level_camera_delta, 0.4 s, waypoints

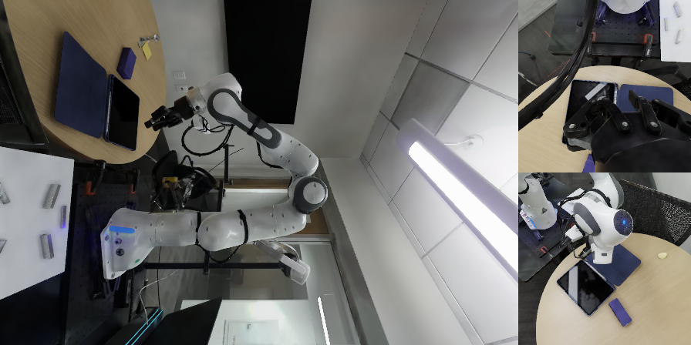R -692 364 -362, -19 88 43, 96 7 27, 46. Camera 499, -96 -3 -27, 3 -100 0

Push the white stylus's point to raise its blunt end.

R510560500509507495490
